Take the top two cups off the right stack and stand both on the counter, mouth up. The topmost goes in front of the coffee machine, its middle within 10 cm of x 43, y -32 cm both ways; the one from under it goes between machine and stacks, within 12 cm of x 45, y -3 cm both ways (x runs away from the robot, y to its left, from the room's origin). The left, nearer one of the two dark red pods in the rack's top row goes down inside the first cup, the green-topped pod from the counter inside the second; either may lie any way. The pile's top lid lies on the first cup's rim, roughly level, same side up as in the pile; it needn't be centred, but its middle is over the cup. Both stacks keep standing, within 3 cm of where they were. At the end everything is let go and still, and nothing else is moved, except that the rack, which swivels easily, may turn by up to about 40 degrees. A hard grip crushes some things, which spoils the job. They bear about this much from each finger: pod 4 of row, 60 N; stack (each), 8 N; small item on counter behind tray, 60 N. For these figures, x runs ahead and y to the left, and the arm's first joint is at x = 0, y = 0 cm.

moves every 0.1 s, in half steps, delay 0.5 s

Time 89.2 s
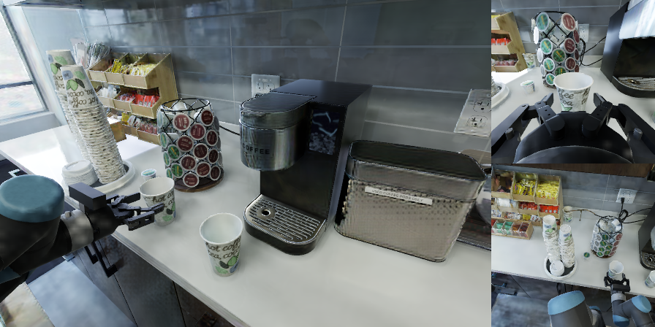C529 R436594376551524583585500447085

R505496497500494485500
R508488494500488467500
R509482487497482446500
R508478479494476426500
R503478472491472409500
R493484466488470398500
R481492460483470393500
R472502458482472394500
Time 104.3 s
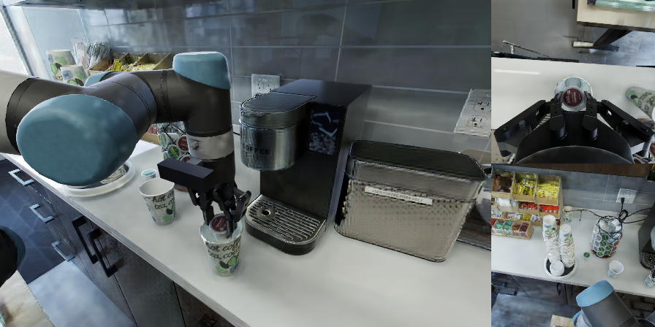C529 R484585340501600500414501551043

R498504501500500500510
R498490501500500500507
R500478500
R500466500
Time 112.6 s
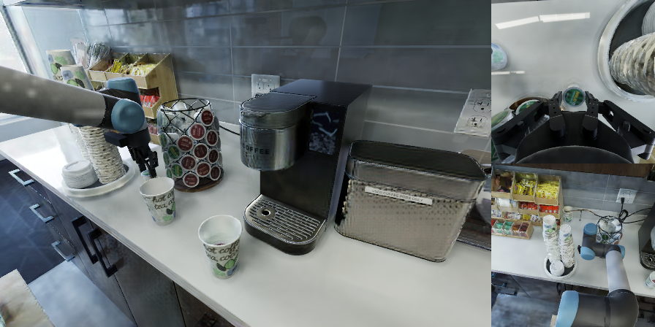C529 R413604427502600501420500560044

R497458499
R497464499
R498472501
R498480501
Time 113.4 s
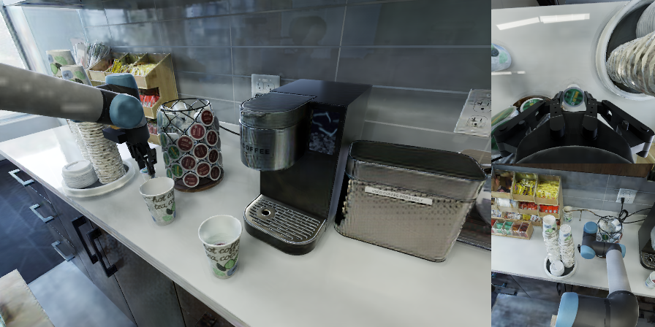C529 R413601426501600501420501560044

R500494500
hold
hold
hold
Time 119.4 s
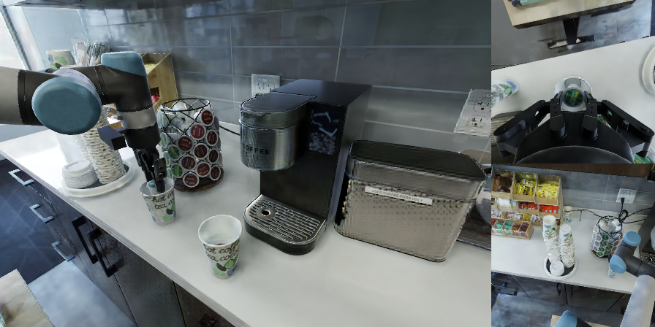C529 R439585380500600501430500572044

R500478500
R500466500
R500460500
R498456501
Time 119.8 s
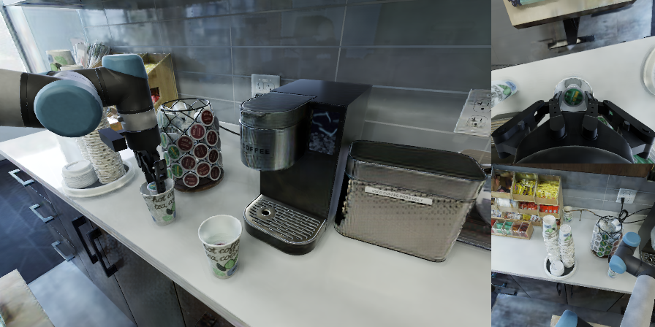C529 R439587380500600500430500572054

R499452503
R499450503502500499532
R499448503502500499532
R500458500502500499532
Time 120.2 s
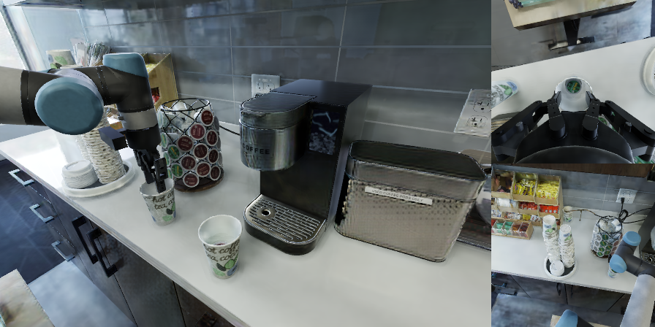C529 R439585380500600499430500572053

R500468500502500499532
R500478500502500499520
R498484501502500499505
R498488501
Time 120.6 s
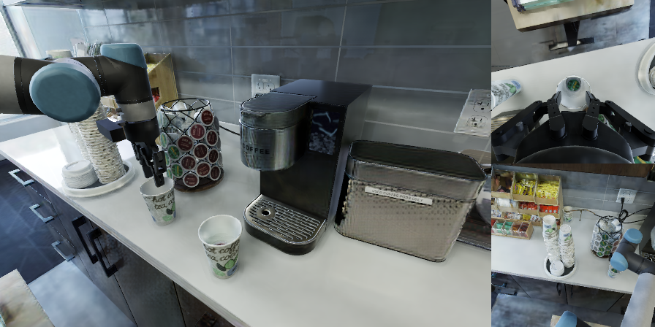C529 R439581380499600499430500572053

R499490503
R501494502
hold
hold
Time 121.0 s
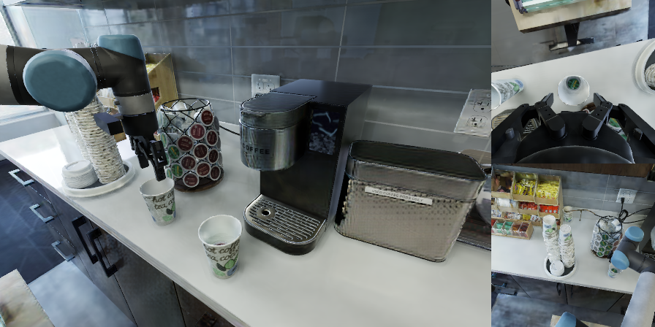C529 R439577380499600499430500572085

hold
hold
hold
R488504508499500498500
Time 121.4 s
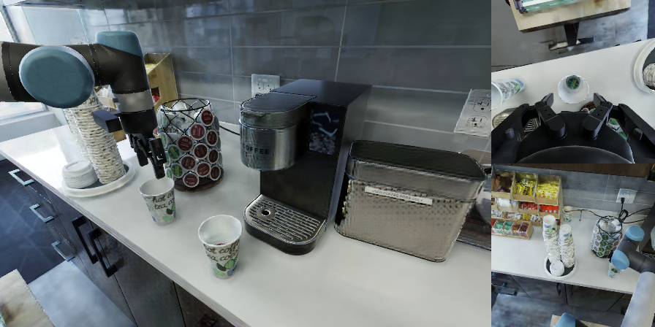C529 R439576380500600500430500572085

R457510531499498494500
R407516561498496486500
R350522590499494478500
R297528605503492472500
R257530608509492467500
R302524581510492473500
R290524566514492474500
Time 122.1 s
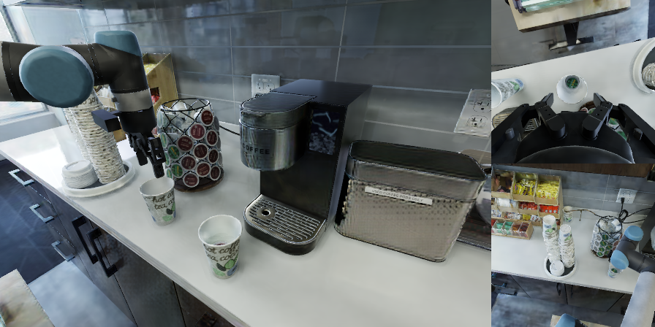C529 R437576382501600500430500571085

R294522549516492477500
R301520537519494480500
R335516524517494483500
R384510512513496490500
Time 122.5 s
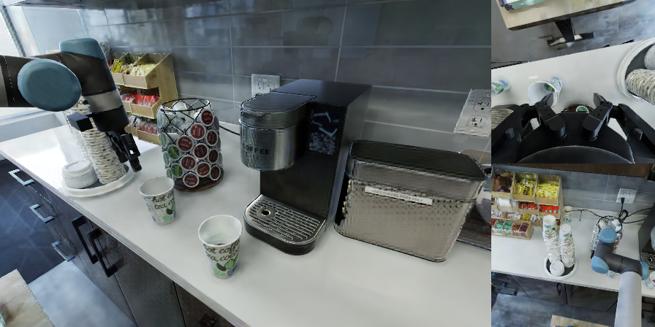C529 R416579394511599501428508569085

R429506504508498494500
R462504500
R482504499
R493502499
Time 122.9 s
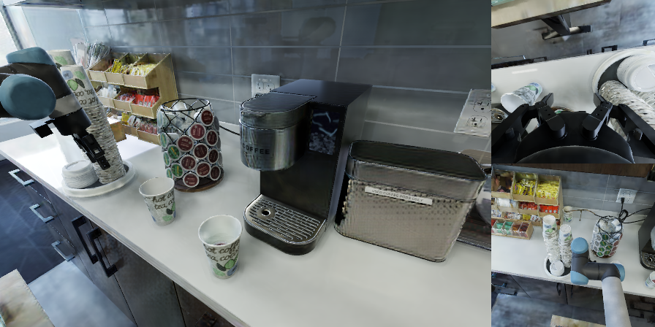C529 R391581401521597508427510568085

R496502500
hold
R473502528502502504500
R409506589505506511500
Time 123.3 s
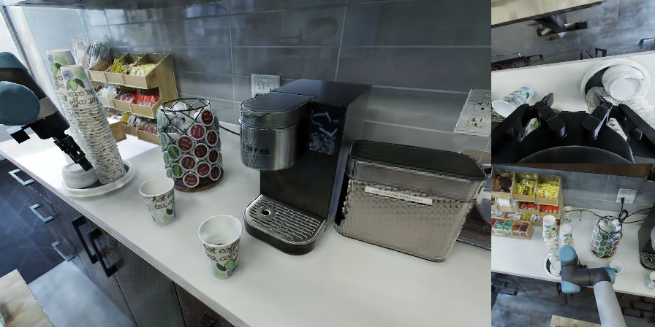C529 R381582402524596512427510567085

R337514644508508518500
R314520655509510520500
R345518622508508516500
R394514580505506511500
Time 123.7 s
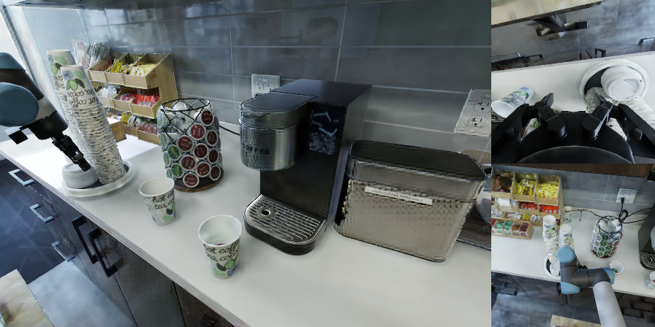C529 R380582402524596512427510567085

R440508546503502505500
R471504522
R486502513
R494500507
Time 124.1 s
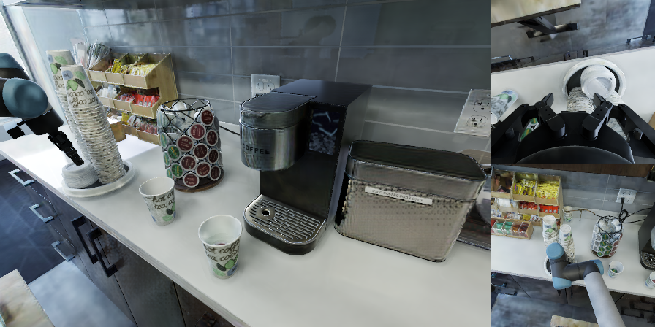C529 R365584415519597515428504570085

R498500505
hold
hold
hold
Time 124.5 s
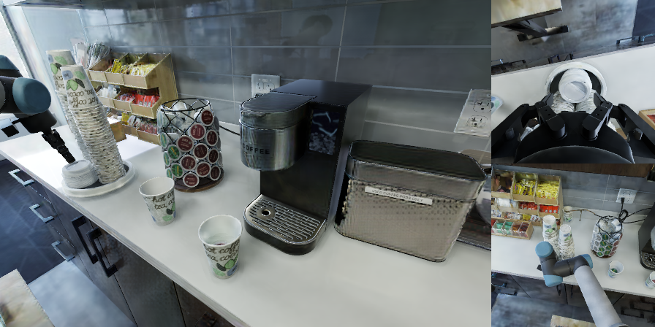C529 R355585422517597516429501571085

hold
hold
hold
hold
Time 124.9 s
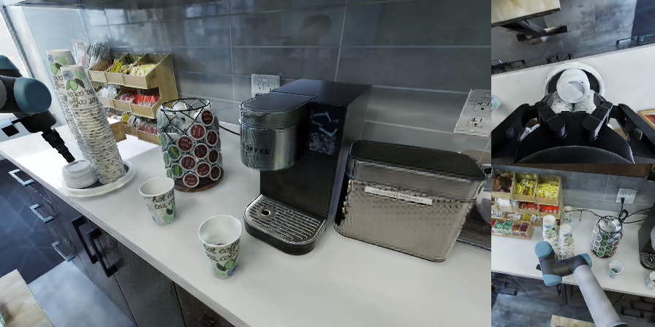C529 R354585423516597516429500571085

R504512500
R507524501
R508534503
R508534503
R506538504
R506540504
R506538504
R504536505
R504532505
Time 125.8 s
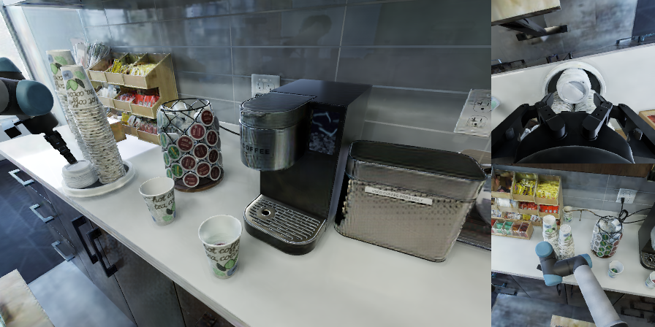C529 R355587423516597516429500571085

R504528505
R503524503
R501518502
R501514502
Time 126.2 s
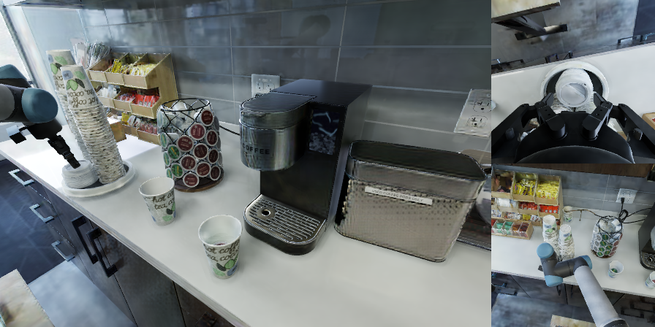C529 R356591424516597516429500571085

R500510500498500501465
R500508500498500501465
R500508500498500501465
R500506500
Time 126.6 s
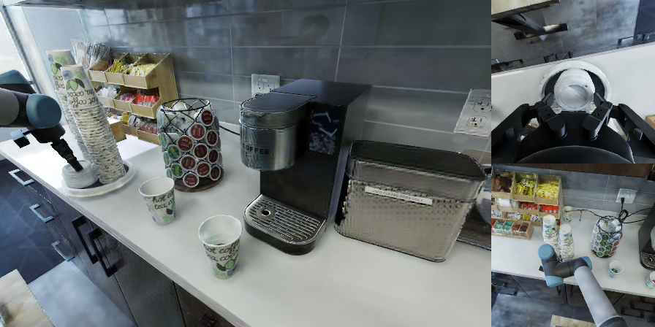C529 R357594424516597516429500571085

R500506500500500500475
R500506500500500500475
R499494498500500500475
R496482495
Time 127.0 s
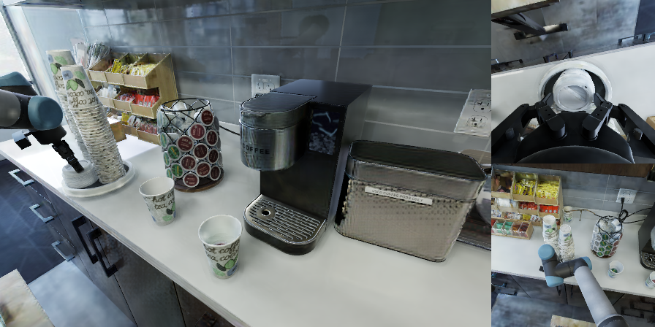C529 R357595425516597516429500571075

R496482495
R492474493
R489466490
R485460487
R485460487
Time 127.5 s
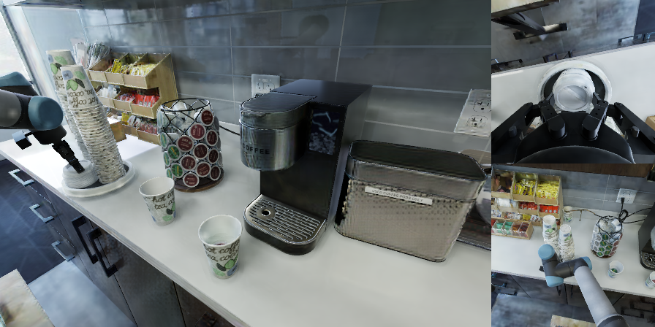C529 R357595425516597516429500571075

R489468490
R493478494
R497486497
R497490499
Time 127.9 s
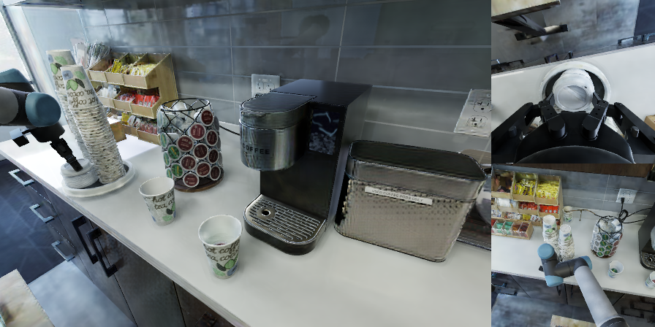C529 R356593424516598515429500571075

R497492499
R497492499
R498494501
R498496501
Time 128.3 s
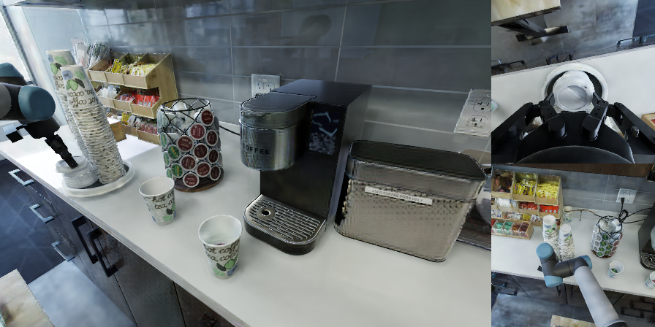C529 R355589422516598515429500571075

hold
hold
hold
hold
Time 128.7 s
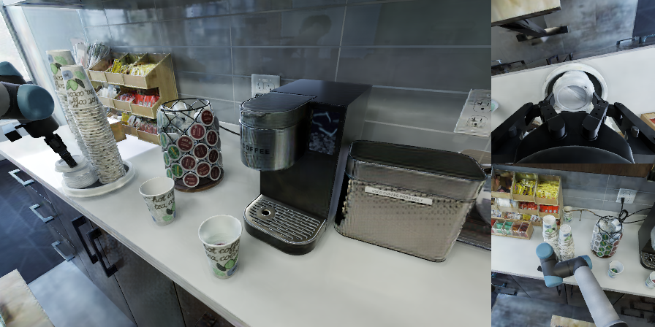C529 R355589422516598515429500571075

R510494484503504501490
R529476444509512500490
R552460394517522499490
R568452352525532497490
R570458333527536496490
R559470351524532495490
R541484393518524496490
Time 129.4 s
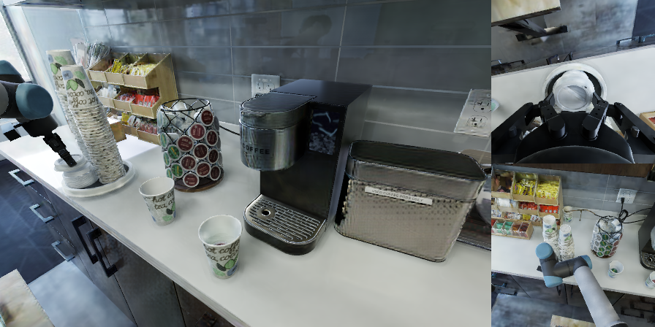C529 R355588422516597516429500571075

R524494434510514498490
R513500465506508499490
R506502484
R503504492
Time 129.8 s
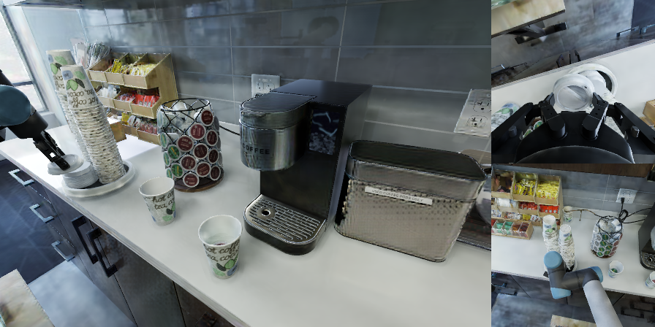C529 R362582407519596523438494578075

R503504497
R501504497
hold
hold
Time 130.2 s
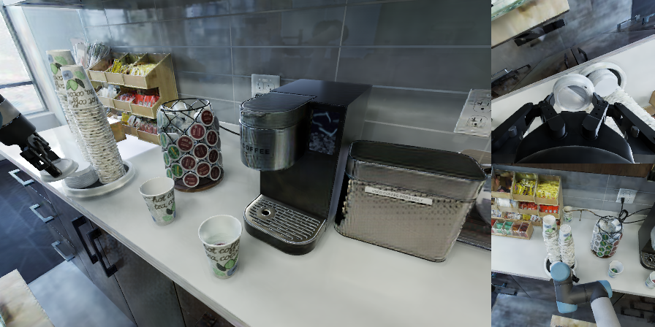C529 R366580397522594527444490582075

R508500503
R529498506497500499490
R563496513495500498490
R607492517491500500490
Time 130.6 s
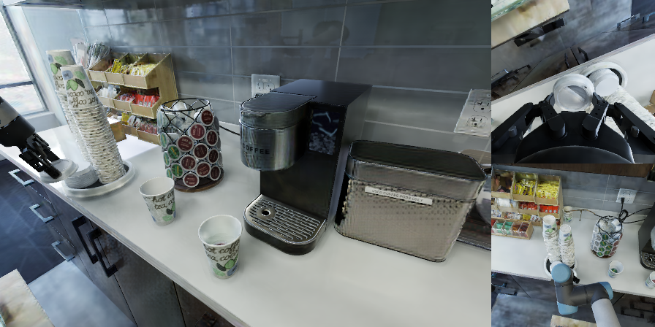C529 R366580396522594527444490582075

R653490517488500499490
R698488509485500500490
R738486495483498501490
R773484475484498503490
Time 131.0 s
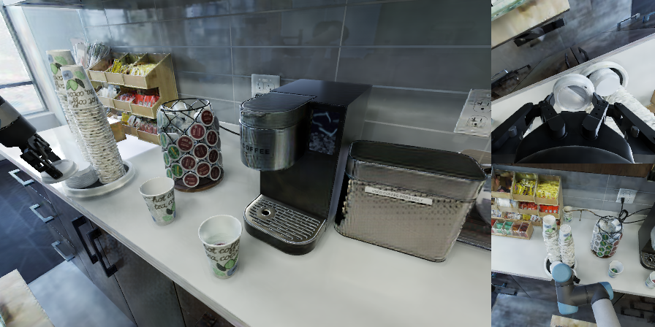C529 R367581396522594527444490583075

R718486472487498501490
R737486450488498503490
R752486421488500503490
R702488431493500503490
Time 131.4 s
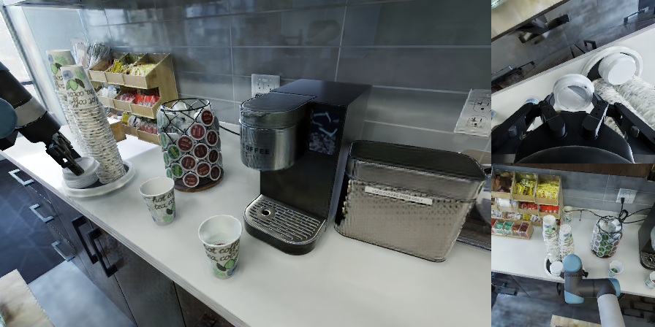C529 R384580398523595523445494583075

R724488403493500503490
R735488374494500505490
R686490392495498504490
R699488364495498504490
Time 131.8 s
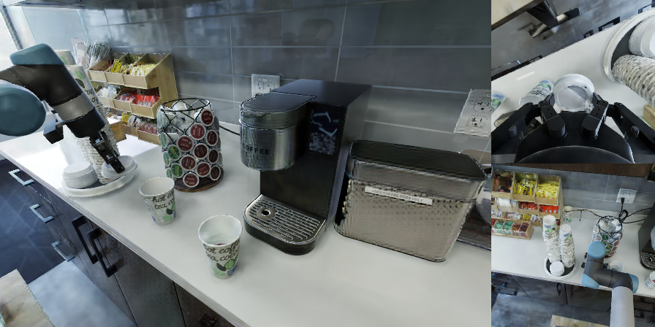C529 R413578395522596517444498583075

R697488340
R655492369
R656492351
R643492343
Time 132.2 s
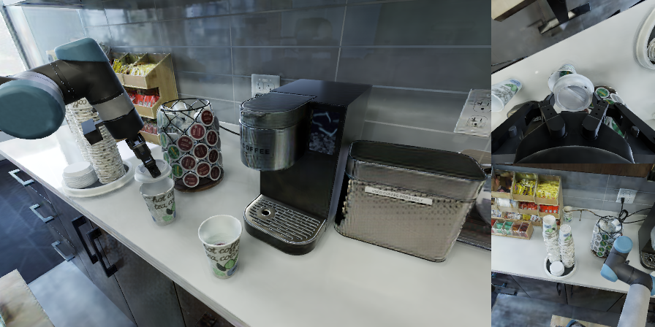C529 R440577384521597514444500583075

R635492338
R615492349
R588494380
R555496419
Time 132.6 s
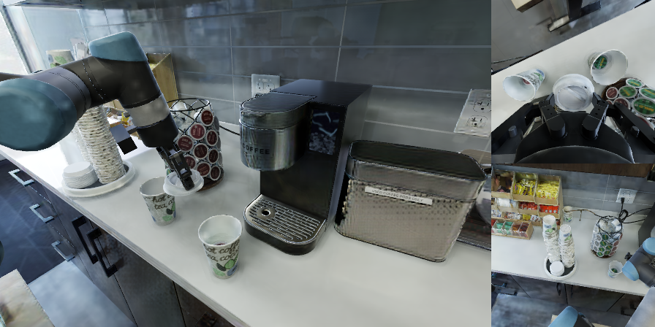C529 R463576367519597513444500583075

R533498452
R518498476
R508500490
R505500496
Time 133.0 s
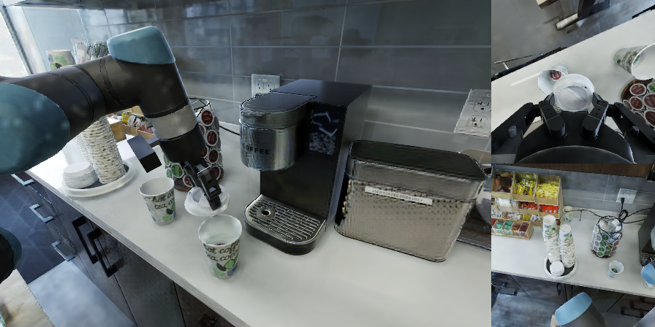C529 R479575349519597513444500583075

hold
hold
hold
hold
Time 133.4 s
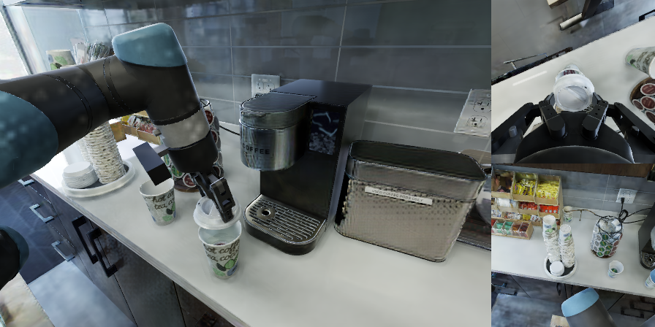C529 R484574341519597513444500583075

hold
R497510499
R497520495
R497530493
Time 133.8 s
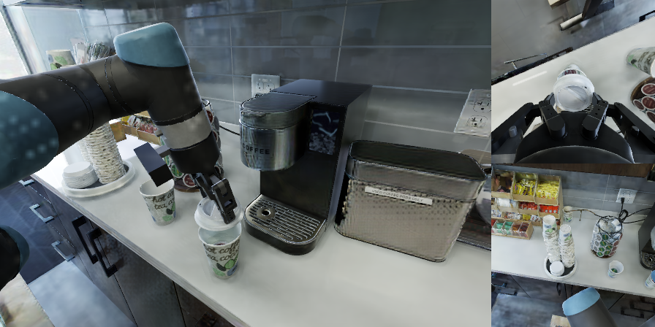C529 R485574340519597513444500583075

R496534491
R496536491
R497532493
R497530495
R498528496
R499522498
R499520498
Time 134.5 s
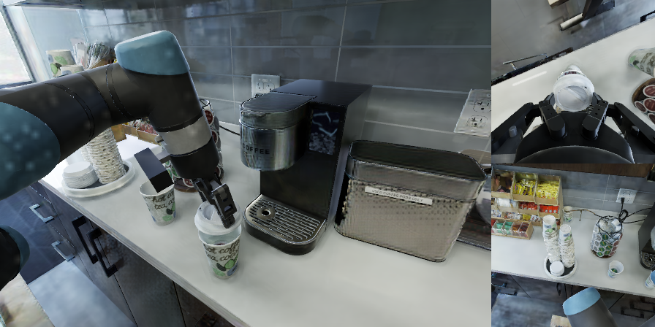C529 R485577340519597513444500583075

R499518498
R499514498
R499512498
R500510500500500500514
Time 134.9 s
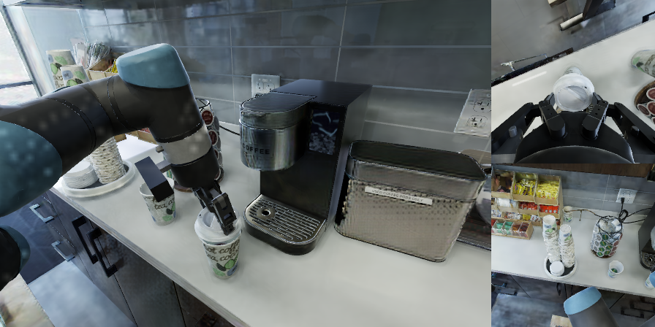C529 R484580339519597513444500583075

R500506500500500500510
R500504500500500500510
R499502498500500500510
R499490498500500500508
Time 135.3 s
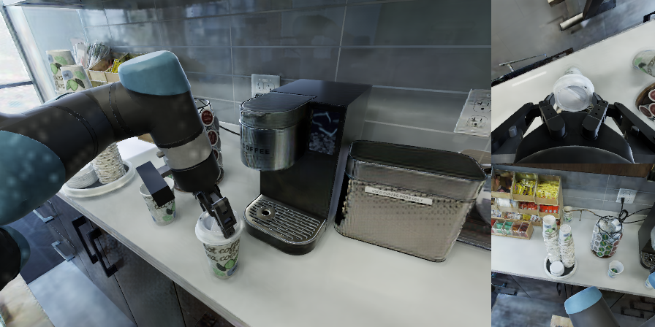C529 R484582339519597513444500583075

R499478498
R500466500
R500460500
R500468500
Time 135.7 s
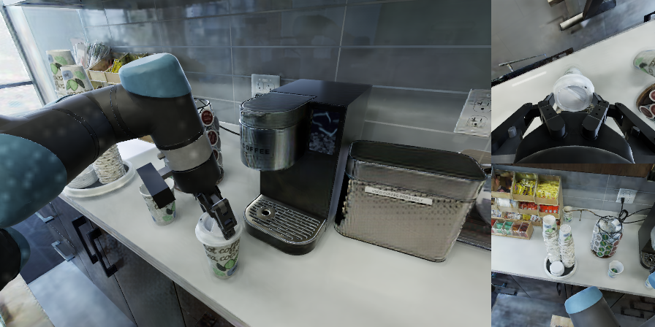C529 R484583339519597513444500583081

R500476500
R500484500
R500490500
R500492500
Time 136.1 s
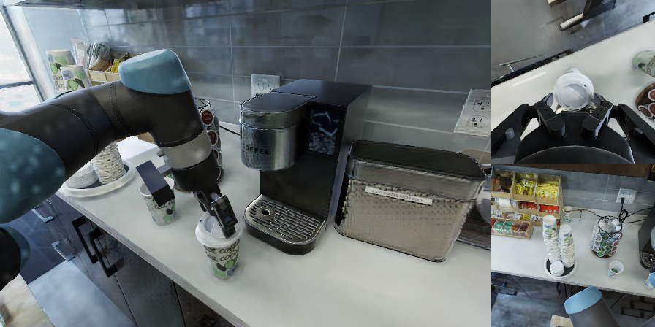C529 R484581339518597513444500583085

R500494500
R499494498
hold
hold
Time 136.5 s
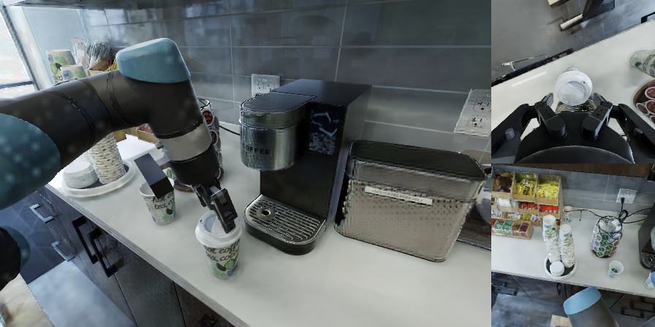C529 R484579339518597513444500583085

hold
hold
hold
R495478494
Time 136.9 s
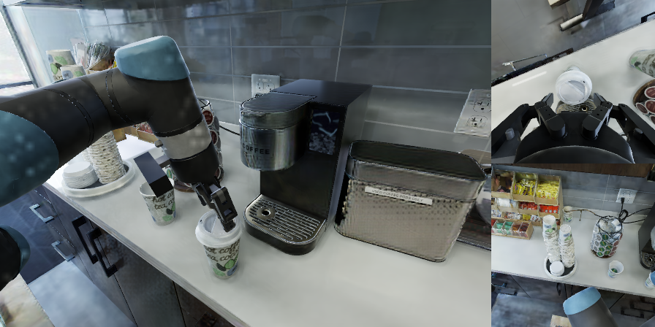C529 R484578339519597513444500583085

R476426478
R455376464
R446364459
R454390468
R468428478
R482460489
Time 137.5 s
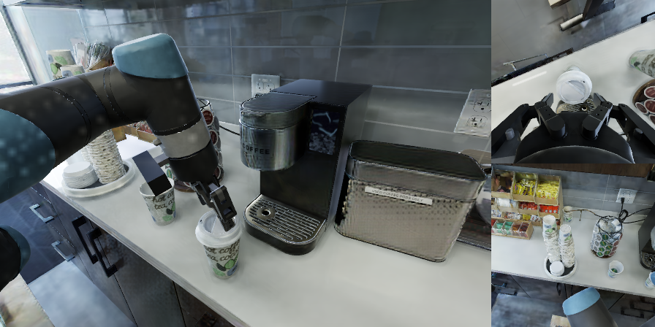C529 R484577339519597513444500583085

R491482495
R497492497
hold
hold
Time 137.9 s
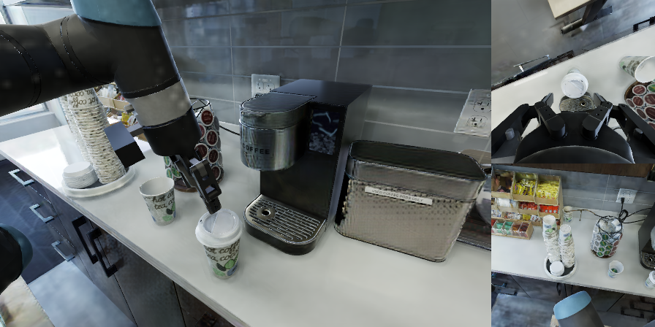C529 R479563334519597513444500583085

hold
hold
hold
hold
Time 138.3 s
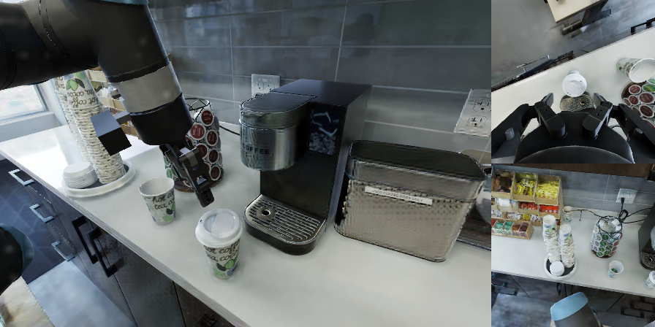C529 R477559333519597513444500583085

hold
hold
hold
hold
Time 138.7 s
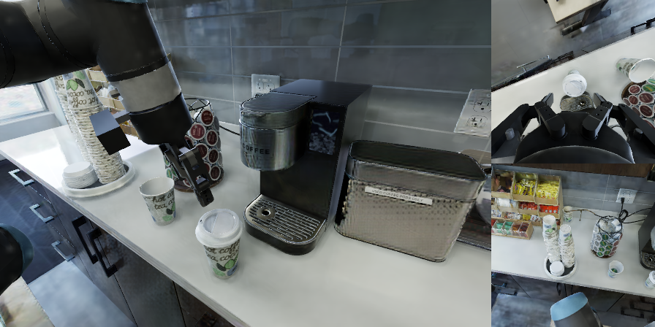C529 R477559333519597513444500583085

hold
hold
hold
hold
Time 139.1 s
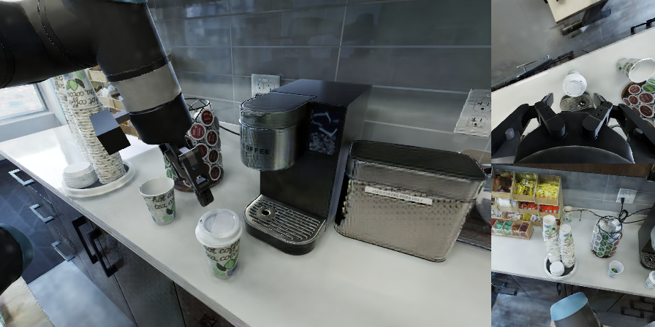C529 R477559333519597513444500583085

hold
hold
hold
hold
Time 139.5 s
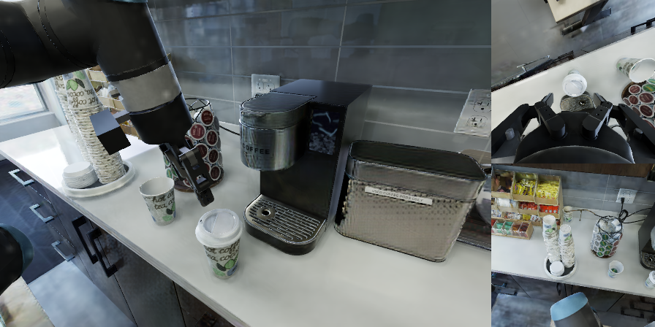C529 R477559333519597513444500583085

done
